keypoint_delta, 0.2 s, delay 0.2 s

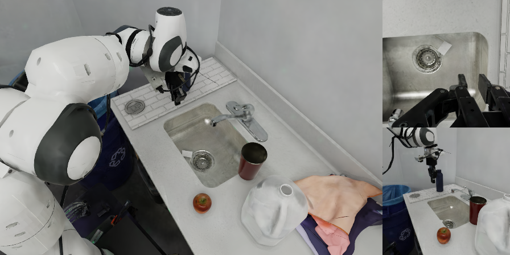R -57 689 657, 0 100 0, -47 0 88, 22. Camera 874, 0 79 61, 100 0 0

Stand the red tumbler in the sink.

R593488429508500498490499500
